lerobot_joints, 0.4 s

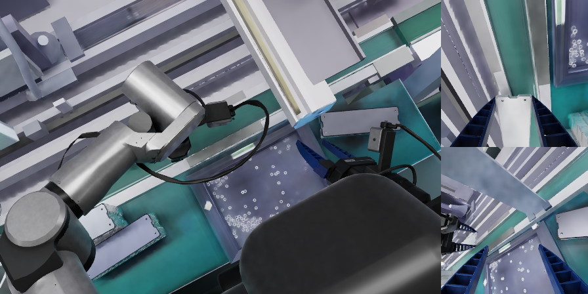R joints 50 -35 21 -129 49 4 22, 212 -194 104, 83 24 -51, -22 -69 -68, 76. L joints -71 26 -76 -76 -114 -78 -57, 366 35 57, 0 3 -100, -98 18 1, 52. Camera 146 45 1145, 14 -8 -99, -47 -88 0
{"right_j1.pos": 50.1, "right_j2.pos": -34.8, "right_j3.pos": 20.8, "right_j4.pos": -128.5, "right_j5.pos": 49.1, "right_j6.pos": 4.1, "right_j7.pos": 22.1, "right_grip.pos": 75, "left_j1.pos": -70.9, "left_j2.pos": 25.6, "left_j3.pos": -76.0, "left_j4.pos": -76.5, "left_j5.pos": -113.6, "left_j6.pos": -77.8, "left_j7.pos": -57.4, "left_grip.pos": 51}

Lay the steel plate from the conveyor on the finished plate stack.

{"right_j1.pos": 32.1, "right_j2.pos": -49.5, "right_j3.pos": 38.7, "right_j4.pos": -138.2, "right_j5.pos": 21.8, "right_j6.pos": 31.8, "right_j7.pos": 28.5, "right_grip.pos": 71, "left_j1.pos": -73.7, "left_j2.pos": 32.5, "left_j3.pos": -86.1, "left_j4.pos": -94.0, "left_j5.pos": -113.9, "left_j6.pos": -71.9, "left_j7.pos": -27.2, "left_grip.pos": 38}
